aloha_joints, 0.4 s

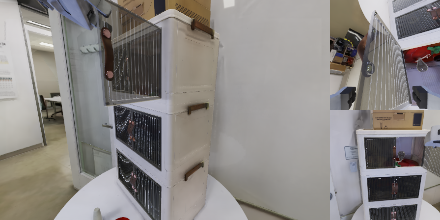R joints 9 -69 -3 -154 -54 117 -71, 306 -88 753, 60 -61 -52, 72 70 0, 76. Camera 82 -322 629, 90 40 -20, 41 -91 1
[0.160, -1.208, -0.056, -2.688, -0.944, 2.049, -1.231, 0.97]

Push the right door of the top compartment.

[0.173, -1.125, 0.030, -2.660, -0.891, 2.100, -1.181, 1.00]
